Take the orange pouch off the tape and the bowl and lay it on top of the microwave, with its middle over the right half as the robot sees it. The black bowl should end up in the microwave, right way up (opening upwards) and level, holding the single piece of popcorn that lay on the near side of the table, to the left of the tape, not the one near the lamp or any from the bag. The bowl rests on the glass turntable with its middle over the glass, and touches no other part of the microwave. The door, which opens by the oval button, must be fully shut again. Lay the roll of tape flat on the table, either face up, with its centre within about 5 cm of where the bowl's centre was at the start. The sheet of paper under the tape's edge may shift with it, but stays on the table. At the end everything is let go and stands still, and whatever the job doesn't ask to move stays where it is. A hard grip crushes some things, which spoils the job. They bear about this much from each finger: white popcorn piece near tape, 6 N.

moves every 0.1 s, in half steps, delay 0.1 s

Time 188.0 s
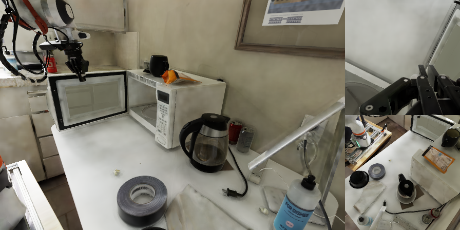C523 R394548457516598507409512540011e400442341

R493502511
R493502509
R494502506
R498502504
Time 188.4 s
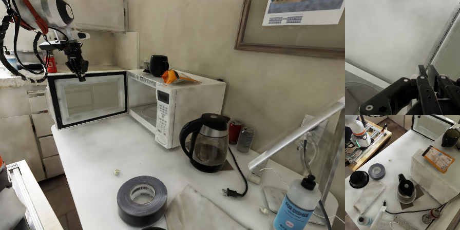C523 R393549458516598507409512540011e400442342

hold
hold
hold
hold
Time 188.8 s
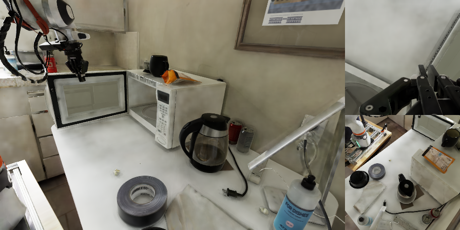C523 R393549458516598506409512541011e401443343

hold
hold
hold
hold
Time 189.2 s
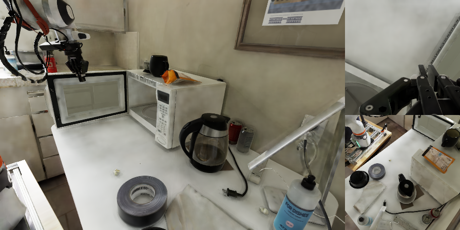C523 R393549458516598506409512541011e401443343

hold
R521508479500504502540
R539518457500510502540
R556528436500514504540
R546524441500512504540
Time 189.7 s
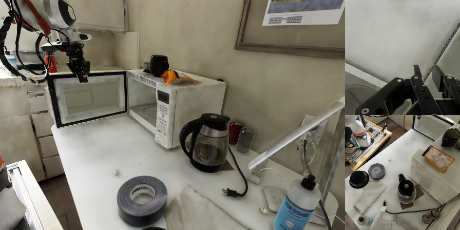C523 R396550456517599505411513543029e401442342

R548524437504512506540
R550524434507512508532
R557528428507514508522
R550522440506510506512
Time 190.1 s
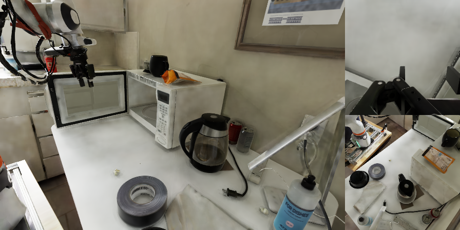C523 R403555448515599502414513549067e399441338

R552524438506510506500
R552526436506510506500
R559530428507512508500
R548524443508510505500
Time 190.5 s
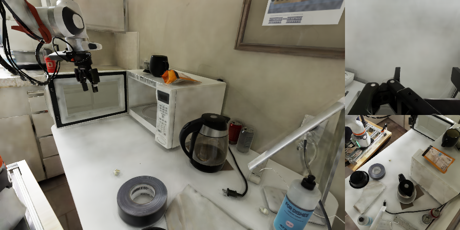C523 R410558441514599500417512554074e398440333

R550524440508510505500
R552526436508512505500
R559530430508514505500
R550524442508510503500
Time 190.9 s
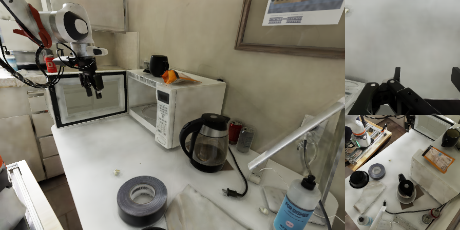C523 R418562432512599499421510560074e396440329

R552524440508512503500
R554526438508512505500
R562528432508514505500
R550524444508510503500
